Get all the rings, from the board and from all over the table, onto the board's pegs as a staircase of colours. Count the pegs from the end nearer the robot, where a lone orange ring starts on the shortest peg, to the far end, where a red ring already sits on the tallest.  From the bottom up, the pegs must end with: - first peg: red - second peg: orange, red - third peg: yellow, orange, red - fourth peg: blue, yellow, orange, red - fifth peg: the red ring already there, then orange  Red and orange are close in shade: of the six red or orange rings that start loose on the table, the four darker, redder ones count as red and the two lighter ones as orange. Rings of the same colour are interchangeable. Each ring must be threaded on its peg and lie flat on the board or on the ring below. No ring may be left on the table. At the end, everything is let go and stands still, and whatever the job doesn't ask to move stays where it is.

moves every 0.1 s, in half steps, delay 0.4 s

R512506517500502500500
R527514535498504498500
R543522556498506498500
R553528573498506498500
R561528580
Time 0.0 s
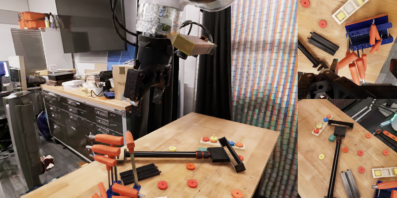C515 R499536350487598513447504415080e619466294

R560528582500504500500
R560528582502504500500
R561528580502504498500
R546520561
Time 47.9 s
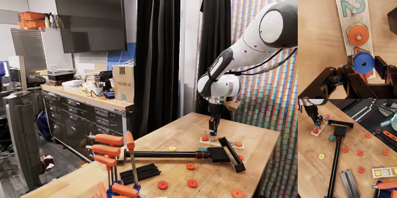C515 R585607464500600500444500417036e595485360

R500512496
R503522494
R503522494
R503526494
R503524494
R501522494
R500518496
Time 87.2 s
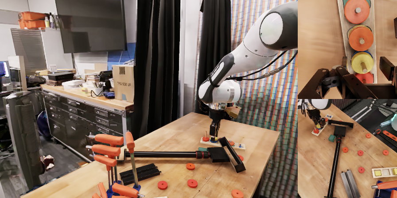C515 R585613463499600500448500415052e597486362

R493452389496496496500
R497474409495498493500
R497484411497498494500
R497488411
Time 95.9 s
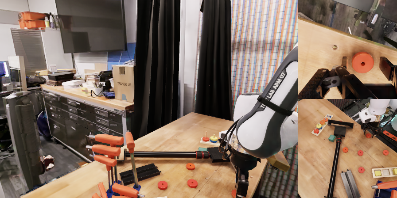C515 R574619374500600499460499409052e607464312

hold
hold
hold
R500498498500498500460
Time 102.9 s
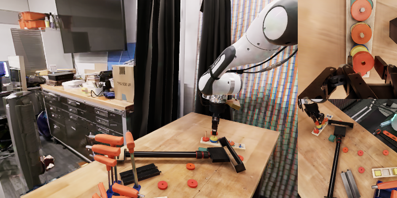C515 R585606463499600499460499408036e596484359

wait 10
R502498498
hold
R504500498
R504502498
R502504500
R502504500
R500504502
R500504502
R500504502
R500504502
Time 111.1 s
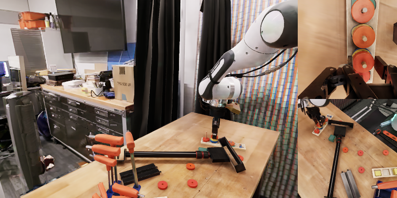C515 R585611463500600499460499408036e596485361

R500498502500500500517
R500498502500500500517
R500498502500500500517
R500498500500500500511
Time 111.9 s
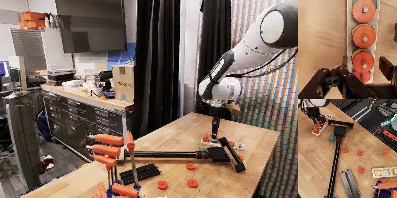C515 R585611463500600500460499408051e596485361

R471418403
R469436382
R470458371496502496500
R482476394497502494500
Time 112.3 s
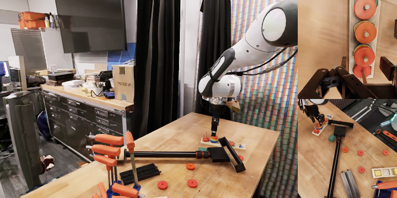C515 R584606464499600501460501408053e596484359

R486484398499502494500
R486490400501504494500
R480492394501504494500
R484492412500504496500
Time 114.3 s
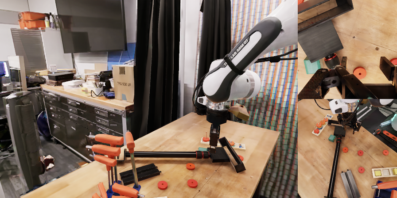C515 R562596406498600498462498408053e605465318

R486492418
R484492414
R479494406
R483494422
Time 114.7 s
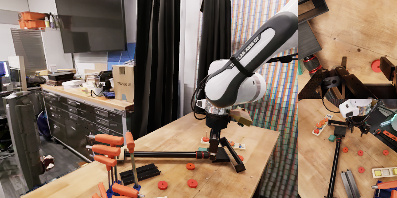C515 R558596395499600498462498408053e607464311

R482494418
R480494414
R475496403
R484494420
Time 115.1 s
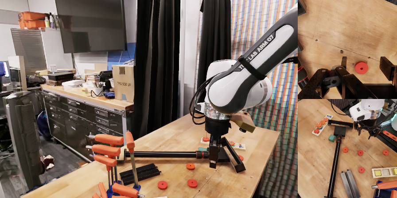C515 R555596384500600499462499407053e610464304

R484498418
R484500416
R479504406
R483504422
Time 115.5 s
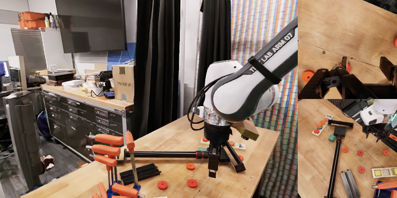C515 R550596372500600499463499407053e613465298

R485516424
R485528426
R483538424
R488532439
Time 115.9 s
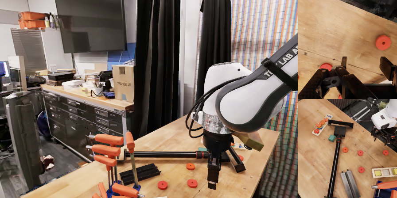C515 R546597361500600499462499407053e617465293

R494540459
R498544478
R499548486
R499546486
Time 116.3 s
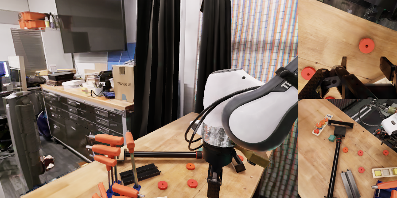C515 R543601351500600500462500407053e618466292

R499540486
R499530488
R499526488
R499522490
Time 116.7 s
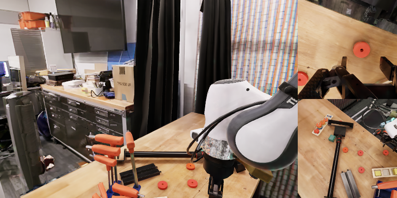C515 R543606348499600501462501407053e615465294

R499524490
R501524490
R501522490
R503516490
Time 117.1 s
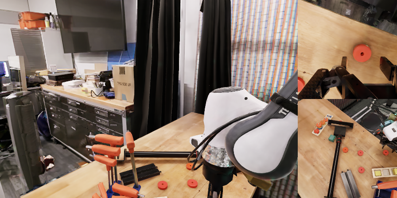C515 R543610348500600500462500407053e611464298

R503510490
R501506492
R501502492
R501502492
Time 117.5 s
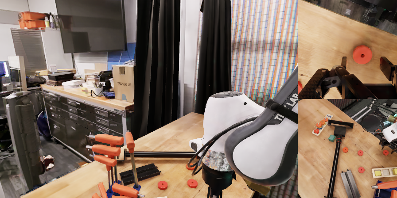C515 R543613348500600500462500407053e608464301

R501502492
R503502494
R502502496
hold
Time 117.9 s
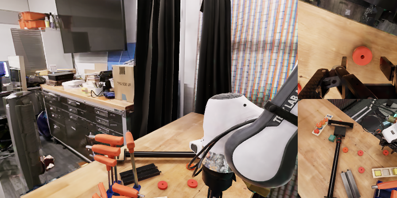C515 R543613347500600500461500408053e607464302

hold
hold
hold
R500508502
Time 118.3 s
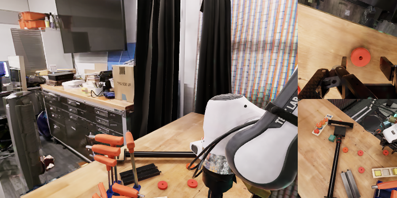C515 R543614347500600500460500408053e607464302

R500514502
R500520502
R500524502
R500524502
R500524502
R500522504
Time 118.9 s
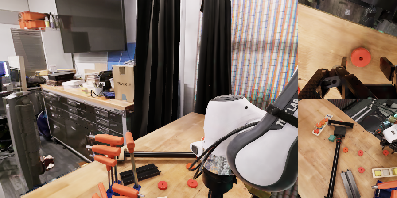C515 R543615347500600500460500408053e606464302

R500516504
R500510504
R499506506
R499502506
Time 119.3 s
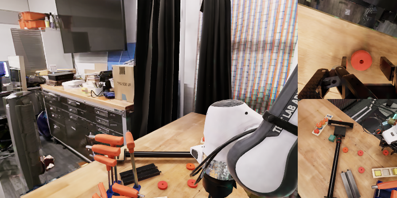C515 R543618346500600500460500408053e603464305

R499500508
R499500506
R498500504
hold
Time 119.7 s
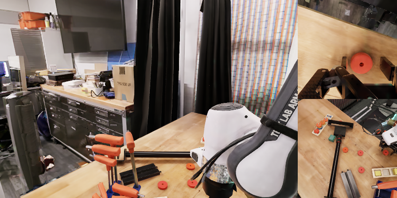C515 R543619346500600500460500408053e601464307

hold
hold
hold
hold
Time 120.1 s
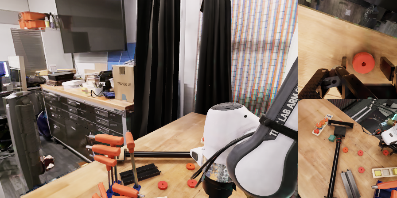C515 R543619347500600500460500408053e601464307

hold
R500500500498498500460
R500500500498498500460
R502500500498498500460
R502500500498498500460
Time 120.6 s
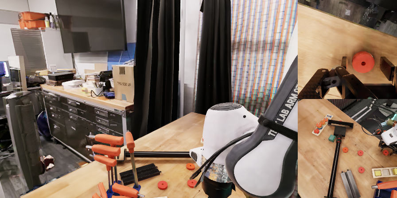C515 R543619347500600500460500408053e601464308

R502500500498498500465
R502500500498500500465
R502500500498500500465
hold
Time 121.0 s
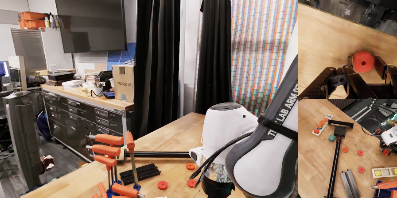C515 R542619347500600500460500408036e601464308

hold
hold
hold
R500478498
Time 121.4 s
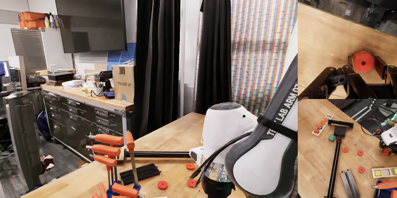C515 R543619347500600500461500408036e601464308

R500456498
R503416512
R505380529
R516372564506500505490
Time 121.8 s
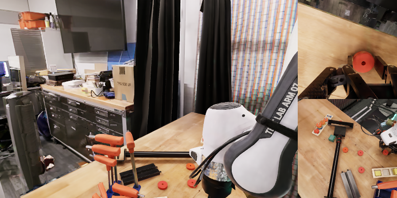C515 R543619347500600499461499408036e601464307

R529378593508500505490
R540412606508500503490
R544444609506500499490
R540470604506500497490
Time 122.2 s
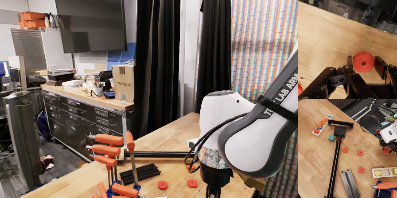C515 R542610349501600496460497408036e608464302

R529486575504498496490
R525494575
R524500581
R527500595
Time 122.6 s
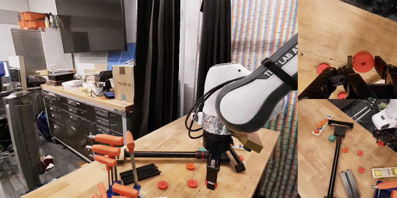C515 R546597363498600498460498408036e617465295

R523502579
R522504583
R522504587
R525502597
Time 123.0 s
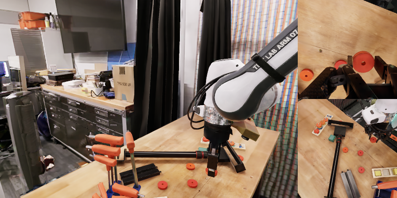C515 R550595374498600499460498408036e615465298

R521502578
R522504583
R524504587
R527502597
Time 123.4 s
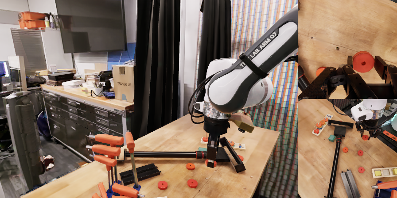C515 R553595385498600498460498408036e611464305

R523502579
R522504581
R522504585503498494490
R525502595
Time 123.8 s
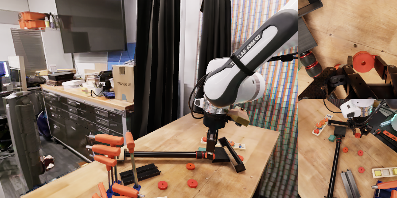C515 R556595396498600499460498408036e607464312

R521502576
R522502581
R522502585
R523502595
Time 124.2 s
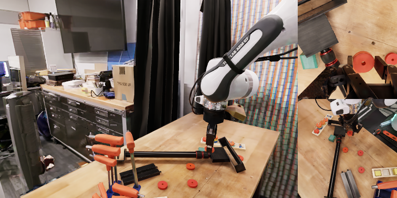C515 R560595408498600499460498408036e604465319

R519502576
R518504580
R518504584
R519502594
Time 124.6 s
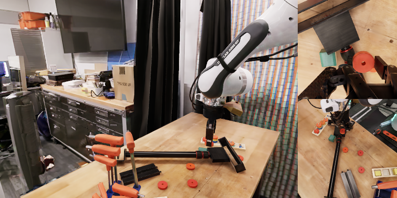C515 R563595419499600500460499408036e602466326

R513502576
R512504580
R512504584
R517504594
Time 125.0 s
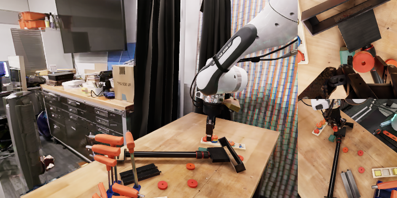C515 R567595430500600500461500408036e599469333

R513504576
R514508580
R512510584
R514508588
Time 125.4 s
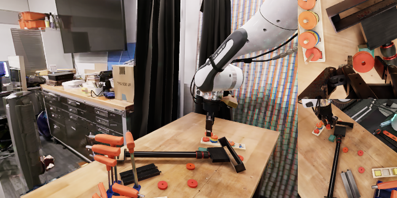C515 R570595441500600500461500408036e597472341

R511508575
R508514567
R505516557
R503518551
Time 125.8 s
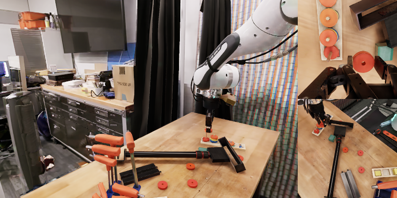C515 R573596451500600500461500408036e596476347

R502516544
R502514538
R499508530
R498510522
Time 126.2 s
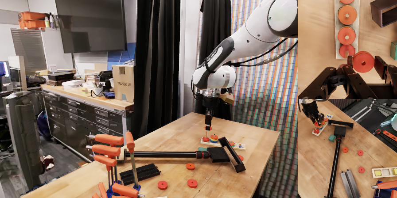C515 R575597460500600500461500408036e595480354

R495514514
R495518510
R495520508
R495516510
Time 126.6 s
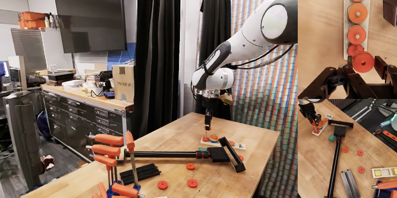C515 R577599465501600500461500408036e594484358

R493510509
R493504511
R493500511
R493500511
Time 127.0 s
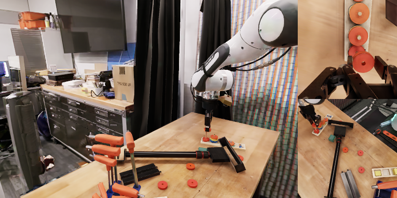C515 R577602465501600499461499408036e593485360

R493500511
R495502510
R495502508
R497502506
R498502502
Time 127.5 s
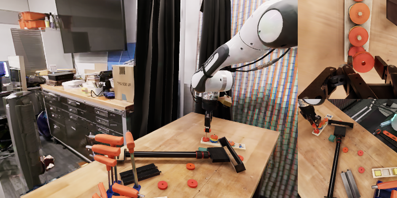C515 R577602466501600499461499408036e593485360

hold
hold
hold
hold
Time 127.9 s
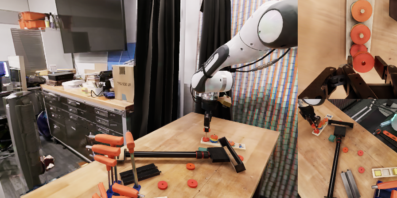C515 R576603467500600500461500408036e593486360

R500500500
R500502500
hold
R500504500
R500504500
R500504500
R500504500
R500504500
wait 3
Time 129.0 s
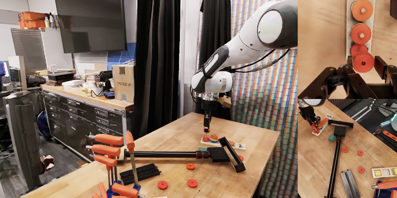C515 R576603467500600500461500408036e593486361

R500502500
hold
R502502500
hold
R502500498
hold
R500500498
hold
R498502498
R498502500
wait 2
R500502500
R502502500
hold
R502502500
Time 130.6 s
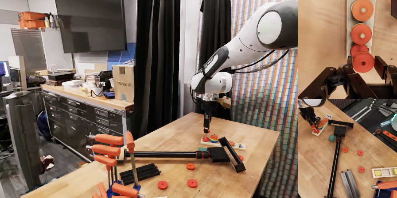C515 R576604467500600500461500408036e593486361

R500504500
R500504500
R500506498
R500504498
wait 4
R500512498
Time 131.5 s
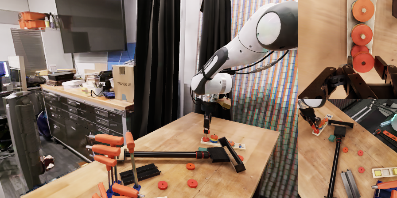C515 R576605467500600500461500408036e593487361

R500524498
R500524498
R500526498
R500524500
R500522500
R500518498
R500516498
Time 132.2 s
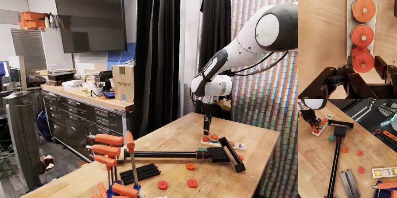C515 R576607467500600500461500408036e593487362

R500516498
R500518498
R500514498
R500510498
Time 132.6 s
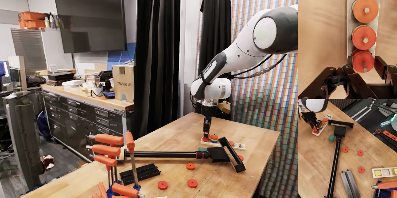C515 R576611467501600500461500408036e593489363

R498504498
R498502498
hold
hold
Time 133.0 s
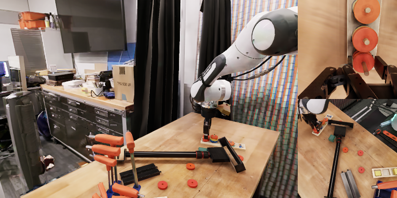C515 R576613467501600500460500408036e592490364

hold
R500500498500498500517
R500500498500498500517
R500500498500498500517
R500498500500500500510
R502476500
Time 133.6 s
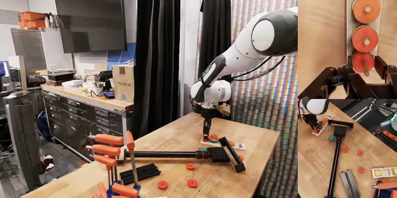C515 R576614467500600500460500408036e592490364

R500454500
R511420487500494500500
R521392470498490500500
R538400441496486500500
